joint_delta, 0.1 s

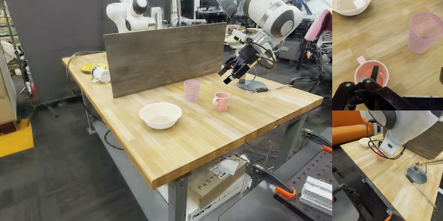R joints -18 25 -7 -125 73 130 38, 557 -115 116, 41 58 -71, 83 -55 2, 87. Camera 13 547 421, 72 -50 -48, -58 -82 -2

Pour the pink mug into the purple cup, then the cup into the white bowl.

R510554504576478487540501
